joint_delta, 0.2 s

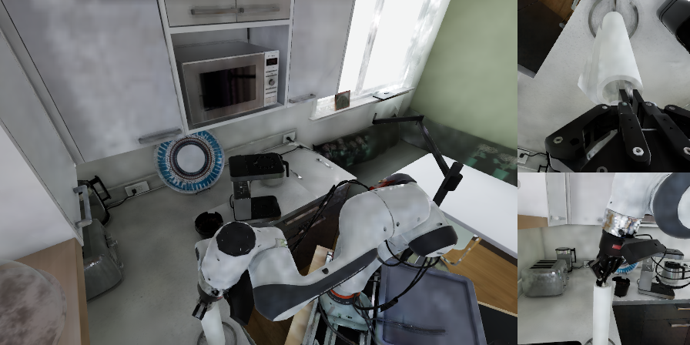R joints 5 -27 41 -122 5 117 37, 345 388 527, 33 3 -94, -12 99 -1, 9. Camera 72 612 1208, 35 -72 -60, -90 -44 0

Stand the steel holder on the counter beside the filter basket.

R490517469496489521461491
